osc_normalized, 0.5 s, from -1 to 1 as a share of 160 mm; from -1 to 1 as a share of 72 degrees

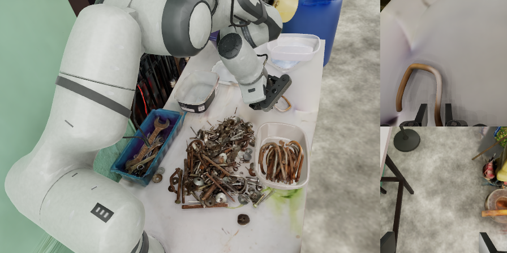R 349 -360 397, 48 -2 -88, 1 -100 3, 88. L 623 68 20, 35 -30 -88, -73 51 -46, 22. Camera -109 5 702, 60 34 -72, 33 -93 -16

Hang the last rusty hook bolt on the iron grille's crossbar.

[0.000, 0.000, 0.000, 0.000, 0.000, 0.000, -1.00, -0.013, 0.008, 0.064, 0.000, 0.000, 0.000, 0.51]
